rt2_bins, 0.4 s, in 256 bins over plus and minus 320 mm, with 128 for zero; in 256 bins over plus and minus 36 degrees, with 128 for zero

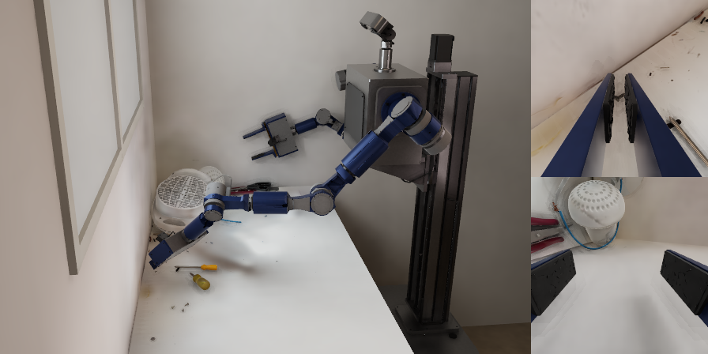R 394 -404 186, 94 -1 -35, 35 3 94, 86. L 721 251 46, 56 -46 -69, -63 -77 0, 9. Camera 557 1775 858, -10 -93 -34, -99 10 0

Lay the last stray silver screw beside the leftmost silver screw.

0 128 128 128 128 128 128 0 128 128 129 128 128 127 249
